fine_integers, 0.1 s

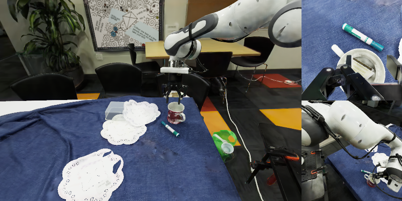R 608 -299 128, -8 52 -85, 100 -1 -10, 61. Camera 502 352 579, 28 -78 -56, -94 -33 -2
60836,-29945,12781,-19105,-18432,-4378,6088

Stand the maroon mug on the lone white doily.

61036,-29992,13467,-18949,-20461,-1792,6134
